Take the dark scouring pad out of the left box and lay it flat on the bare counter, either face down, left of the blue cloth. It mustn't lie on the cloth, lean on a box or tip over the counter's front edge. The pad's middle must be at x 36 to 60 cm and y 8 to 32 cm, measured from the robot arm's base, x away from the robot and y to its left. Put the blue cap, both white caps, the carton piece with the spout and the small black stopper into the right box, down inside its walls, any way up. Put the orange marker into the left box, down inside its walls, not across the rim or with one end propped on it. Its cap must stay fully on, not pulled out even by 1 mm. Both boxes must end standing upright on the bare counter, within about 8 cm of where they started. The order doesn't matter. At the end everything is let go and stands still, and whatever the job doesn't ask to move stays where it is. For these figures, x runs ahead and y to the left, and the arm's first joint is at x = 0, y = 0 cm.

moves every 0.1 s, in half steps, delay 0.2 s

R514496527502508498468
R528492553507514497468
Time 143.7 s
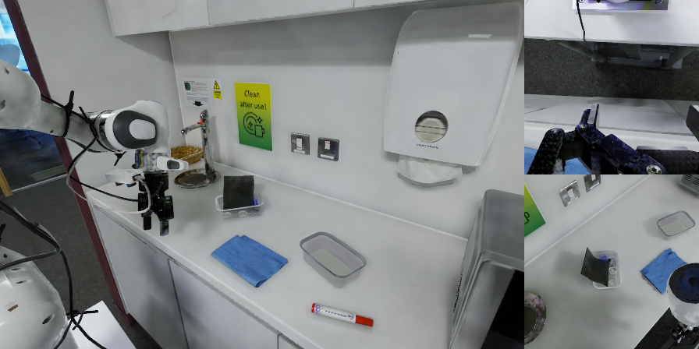C525 R427615404498593464423521560086e378513327

R533492560507516497471
R541490575507520497482
R547488586507524497492
R552488595509528495500
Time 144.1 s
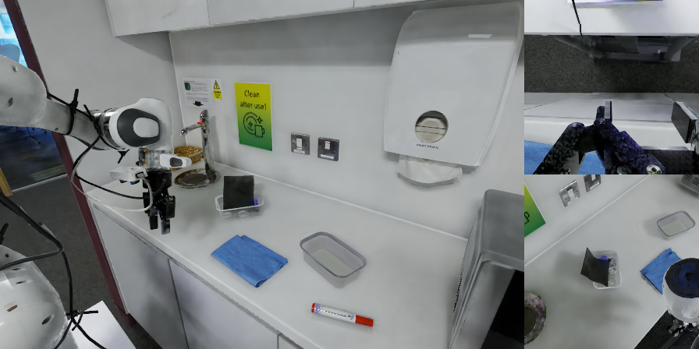C525 R428614408498594466425521563063e379513329

R544490580507522497500
R544490582507522497500
R547488586507524497500
R552484595509528495500
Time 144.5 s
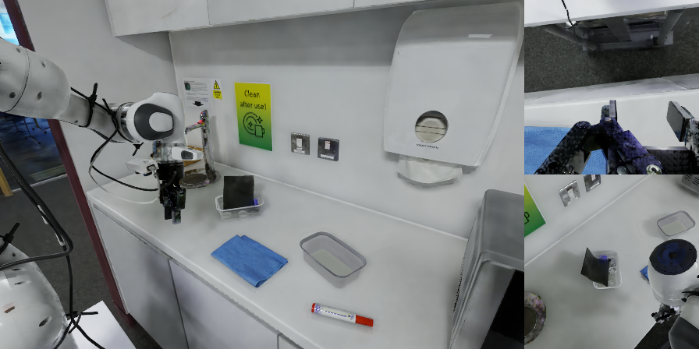C525 R435613420496595470433520572055e386512338

R542486580507522497500
R544488582507522497500
R545488586507524495500
R552486595509526495500
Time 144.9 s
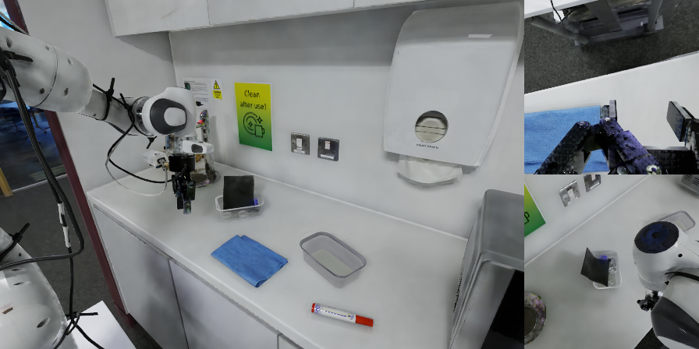C525 R440612430495597474442518579055e392512345

R544488580507522495500
R546488582507522495500
R549488587507524495500
R554486596509526493500
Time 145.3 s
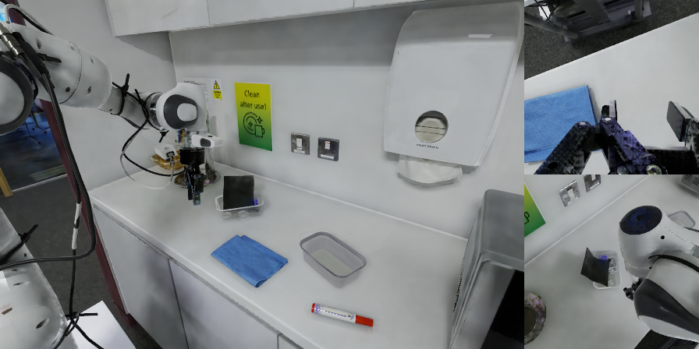C525 R446610441494598479451515586055e398513352

R546488578507520495500
R550488581505520495500
R554488583505522493500
R558486592507526493500
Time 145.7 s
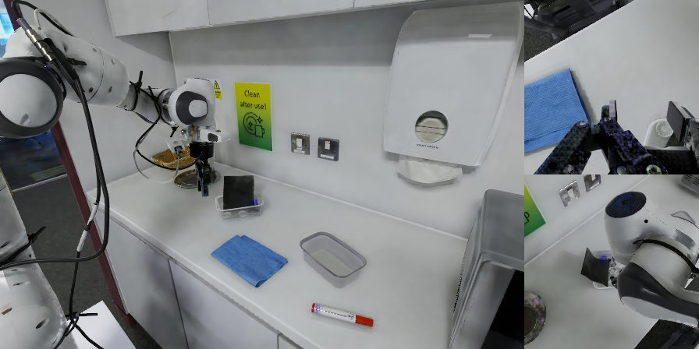C525 R451609452493598484460512591055e404515358

R548488579505520493500
R548490581507520493500
R549492585507522493500
R554490596507526493500
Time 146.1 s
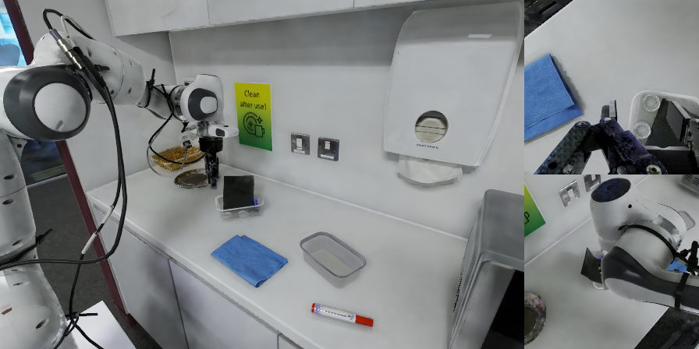C525 R456608461494599488469510595055e409518364

R546492580505520493500
R548494583505520493500
R550494583505522493500
R550492583507522493500
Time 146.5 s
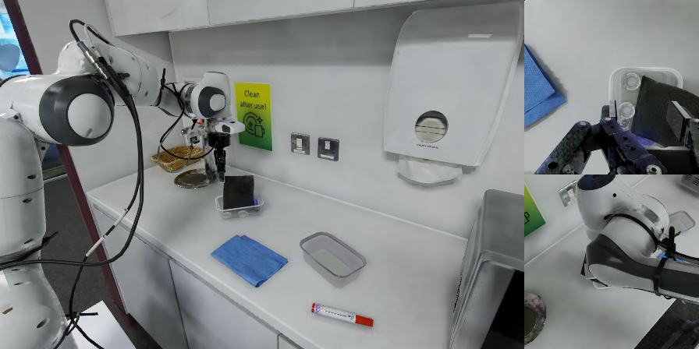C525 R462607472495600492479507598055e414522370

R549492577505522495500
R538494555503516494500
R533494546501514496500
R528492539501512496500
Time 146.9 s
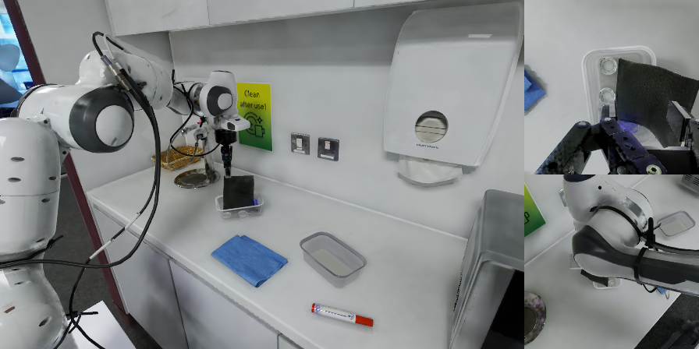C525 R468607484497600497490503599055e419528377

R527490535501512496500
R526490530501510496500
R524492526499510496500
R523492522499508496500
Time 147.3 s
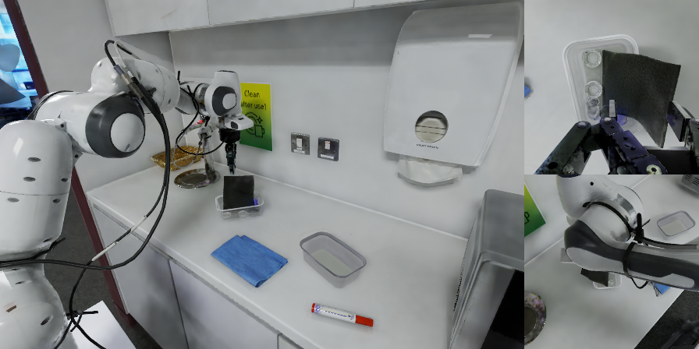C525 R471607489497600500495500600055e421531381

R521494522499508496500
R519494519499508496500
R518494517497508495500
R517492511496506497500
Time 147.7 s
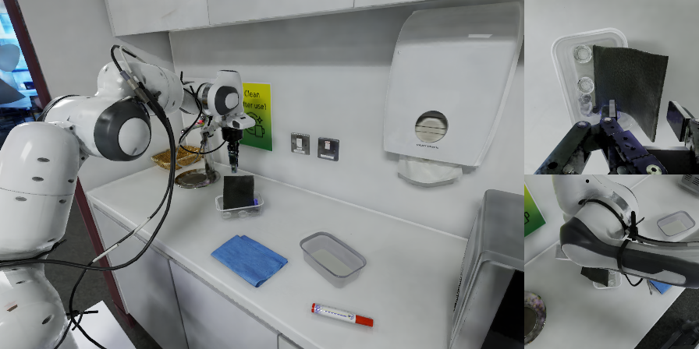C525 R473607493498600501497499600055e423534384

R513492506496506497500
R512492504496504497500
R510492502
R510492500
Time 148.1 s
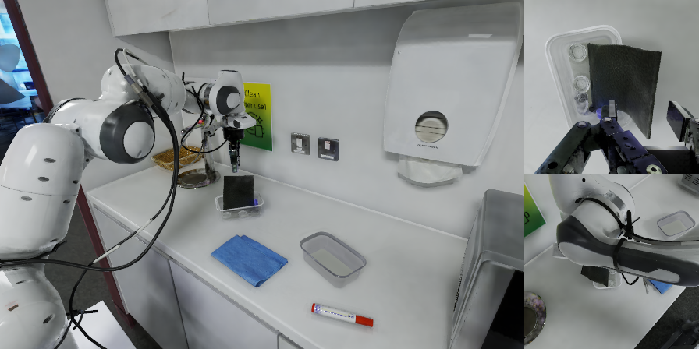C525 R473607494498600501499499600055e423535385

R510492500
R508494501
R504496501
hold
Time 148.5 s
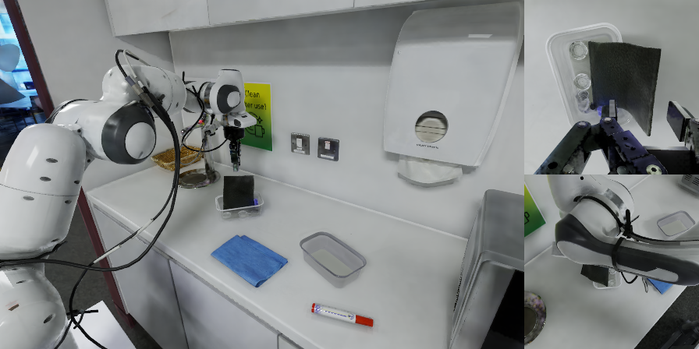C525 R474607494499600500500500600055e424536386

hold
hold
hold
hold
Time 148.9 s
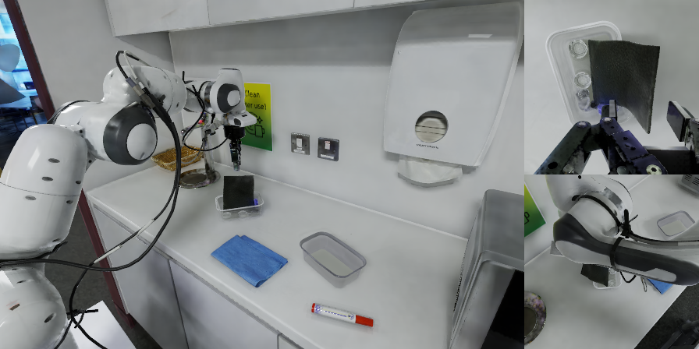C525 R475606495499600499500501600055e424537387

R500522500
R500546502
R497568504
R499582506
R497586506
R497582504
R497556491505500497489
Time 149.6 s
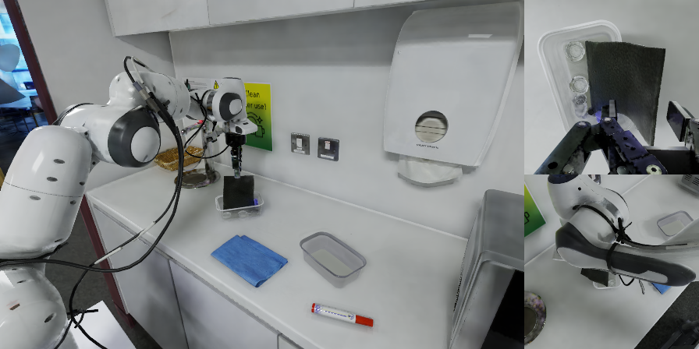C525 R475615495499600498500502600055e425539388

R497530479505500497489
R499498469505500497484
R496476461502500498492
R495464455502500498486
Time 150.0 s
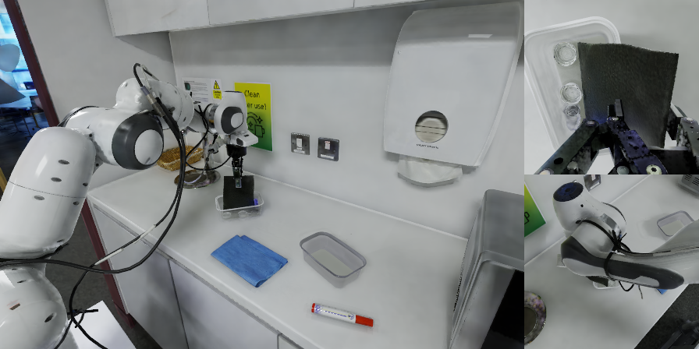C525 R475624496499600498500502600042e425540389

R494462450502500498492
R490466448502498500487
R488472447502498500492
R489478458502498502488
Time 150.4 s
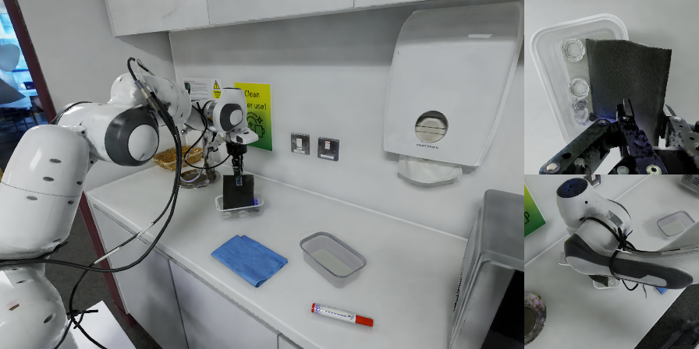C525 R476621493500600499501501600027e424537387

R487484468502498502494
R488490476504496503493
R485496479
R487498480
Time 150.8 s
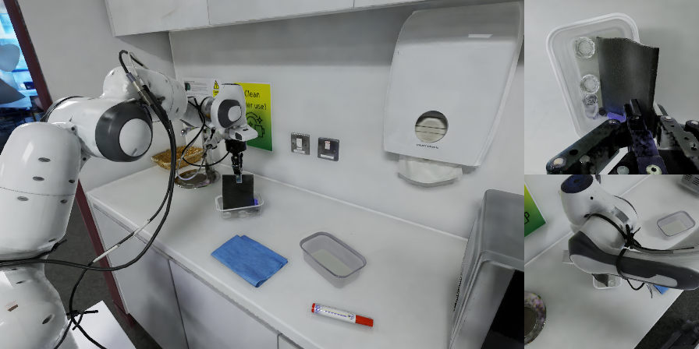C525 R476617490501600499502501600013e423534384

R487498482
R489496482
R488498484
R488504486
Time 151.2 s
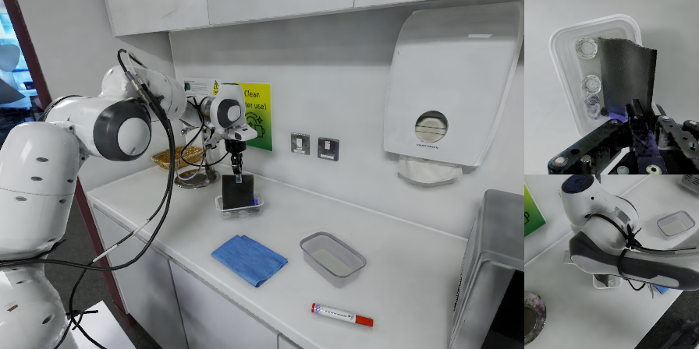C525 R476617489501600499502501600010e423533383

R487510490
R490512496
R494510501
R497506504
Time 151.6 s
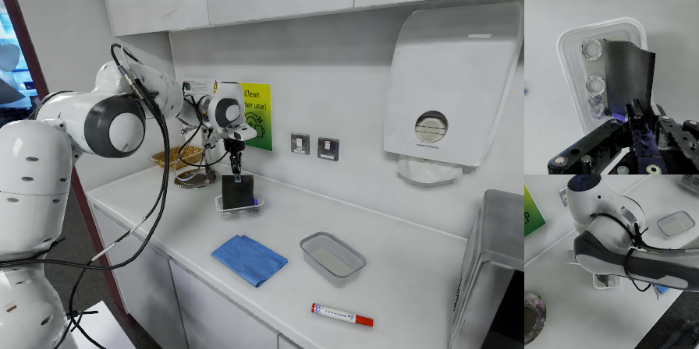C525 R475616487500600500500500600010e422531380

R501500504
R503498505500500500489
R503498505500500500489
R503498505500500500492
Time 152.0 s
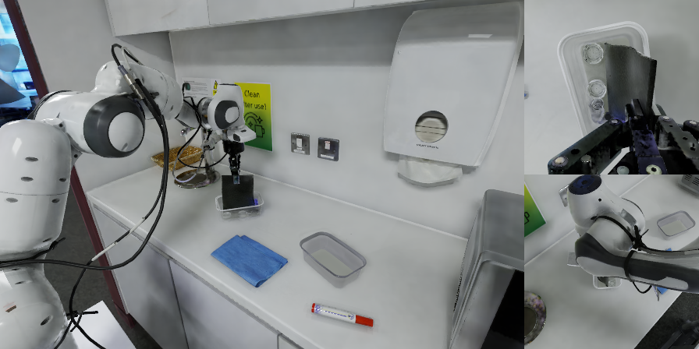C525 R474617487500600500500500600009e421531380

R501500504500500500494
R501500504500500500495
R501500504500500500495
R501500504
R501500504
R501500504
R501500504
R502496502
R502490502
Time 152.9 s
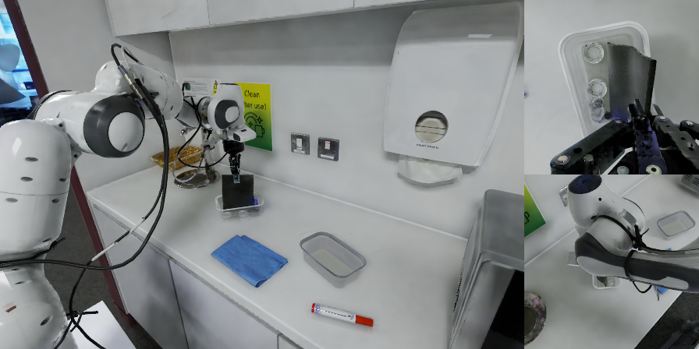C525 R474616487500600501500499600005e421531380

R502480502
R500472500
R498452498
R497436495
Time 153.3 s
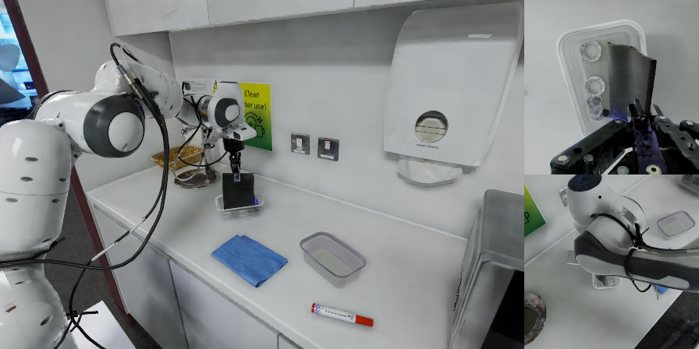C525 R475614488500600501500499600005e421531380

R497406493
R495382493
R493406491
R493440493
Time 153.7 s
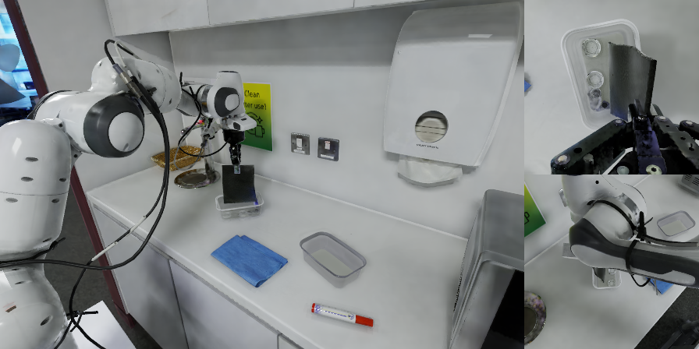C525 R475605488500600501500499600004e421531380

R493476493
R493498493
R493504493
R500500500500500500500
